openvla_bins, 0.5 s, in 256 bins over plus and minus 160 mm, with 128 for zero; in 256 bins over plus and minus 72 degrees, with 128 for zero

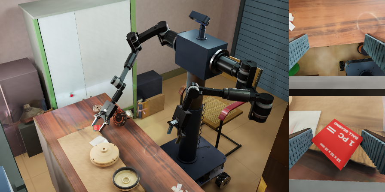R -336 225 1946, -52 84 -15, -75 -37 54, 71. L 169 254 1653, -28 87 41, -47 -50 73, 82. Camera 1332, 0 -83 -56

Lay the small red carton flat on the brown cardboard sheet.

76 96 183 128 134 133 201 128 128 128 128 128 128 254
